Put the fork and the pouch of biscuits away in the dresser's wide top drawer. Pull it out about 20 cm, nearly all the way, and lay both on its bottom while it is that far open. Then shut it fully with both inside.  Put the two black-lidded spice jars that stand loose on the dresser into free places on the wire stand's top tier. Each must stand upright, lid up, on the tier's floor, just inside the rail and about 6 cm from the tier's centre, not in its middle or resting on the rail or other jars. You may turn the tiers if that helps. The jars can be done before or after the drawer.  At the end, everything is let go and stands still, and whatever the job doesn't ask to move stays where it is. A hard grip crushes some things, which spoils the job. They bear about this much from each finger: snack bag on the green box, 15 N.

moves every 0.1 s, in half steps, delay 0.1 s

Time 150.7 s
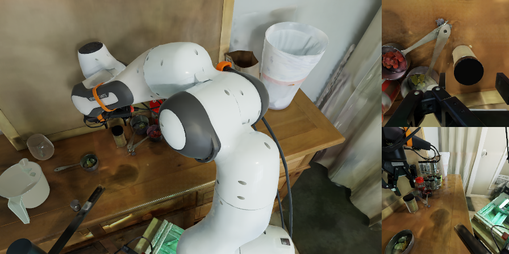C552 R435699409499600502402500479066e515589330

hold
hold
R503496499
R503496499
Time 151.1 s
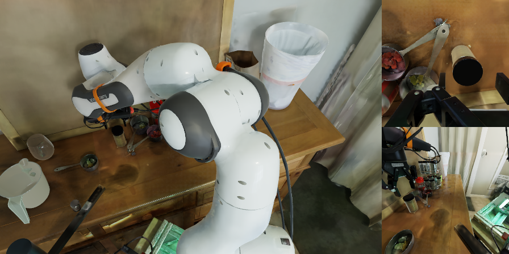C552 R435700409499600502402499479066e515589330

R503496499
R503496499
R503496499
R503496499
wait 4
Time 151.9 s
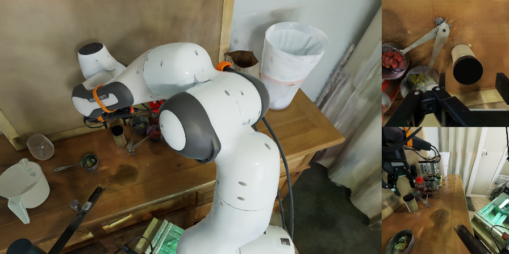C552 R435699409499600503402499479066e515589329

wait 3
R498506499
R498512499
R497518501
R495518501
R493520503
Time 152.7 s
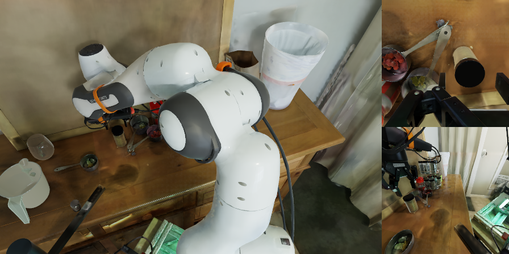C552 R436700409500600503402500479066e515589329

R491522504
R488526504
R488526504
R485528505
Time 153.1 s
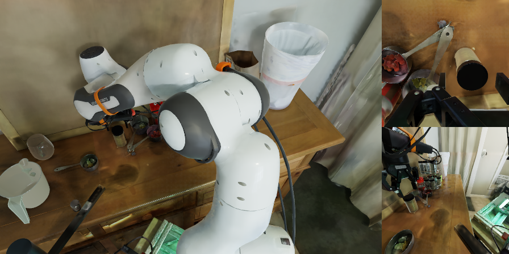C552 R437702408500600503402501479066e515589329

R485530505
R485530505
R487528506
R487528506
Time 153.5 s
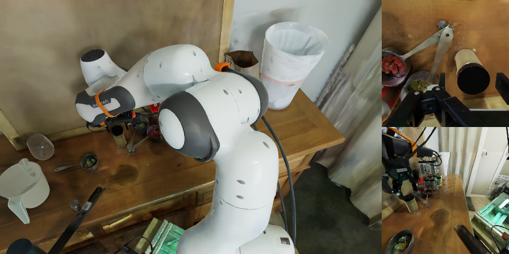C552 R437705408500600503402501479066e515590331

R487528506
R485530505
R485528505
R485524505
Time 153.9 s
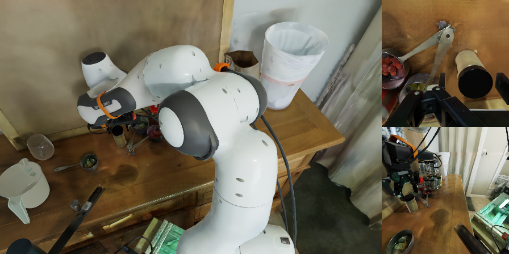C552 R437707408500600503402501479066e514590332

R485518505
R485514505
R487512506
R487510506
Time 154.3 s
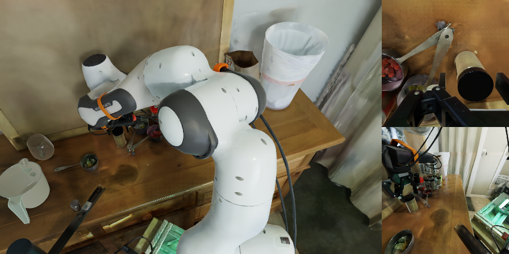C552 R436708408500600503402500479066e514591333

R490508505
R491502506
R494498506
R497496505
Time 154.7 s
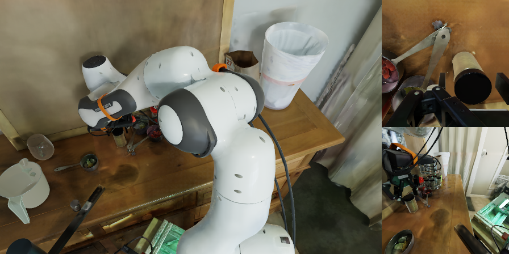C552 R435710409499600503402499479066e514592334

hold
hold
hold
R504500498
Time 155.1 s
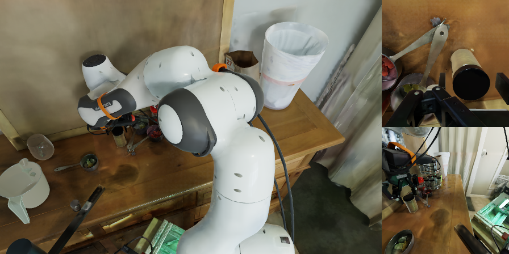C552 R435709409498600503402499479066e514592334

R504500498
R504500498
R504500498
R504500498
R504500498
R504500498
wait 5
R500498500500498500461
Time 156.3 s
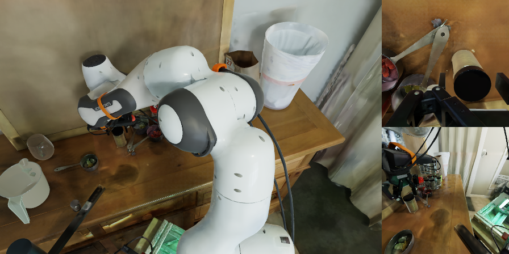C552 R435709409499600503402499479066e514592334

R500498500500498500461
R500498500500498500464
R500498500500498500475
R500500500500498500482
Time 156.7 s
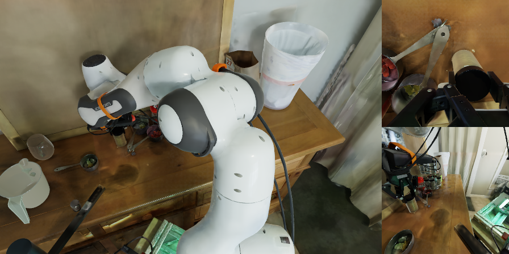C552 R435709409499600503402500479045e514592334

R498498499500498500482
R498498499500498500482
R500498500
R500500500
hold
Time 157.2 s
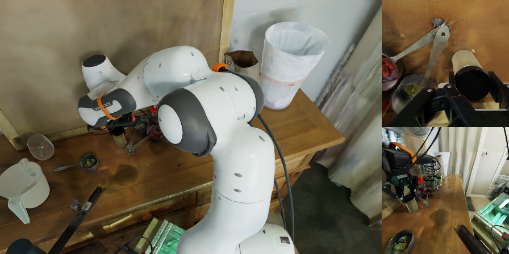C552 R435709409499600503402500478045e514592334

hold
R500464500
R501430498
R520390491500496500490
R540364480500494500490
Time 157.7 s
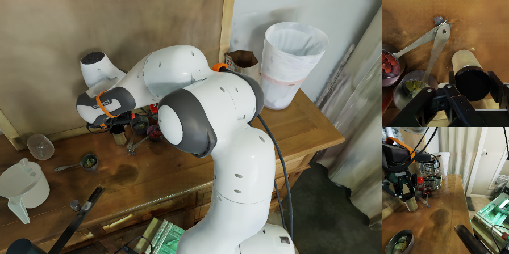C552 R435704410500600503403500477045e515590331

R580368464500492500490
R610384454500490500490
R622416450502490501490
R622442450503492499490
